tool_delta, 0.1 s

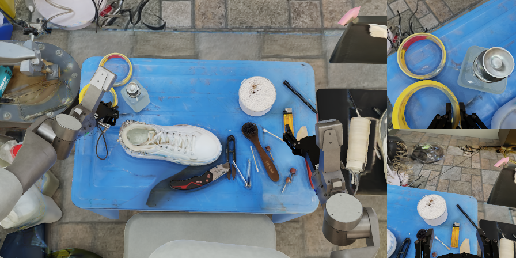R 253 1072 268, -12 55 83, 99 0 14, 70. L -216 1246 368, 30 82 48, 85 0 -53, 12. Camera 1281, 0 97 24, 100 0 0

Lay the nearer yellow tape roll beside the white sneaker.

L513498487500501500488
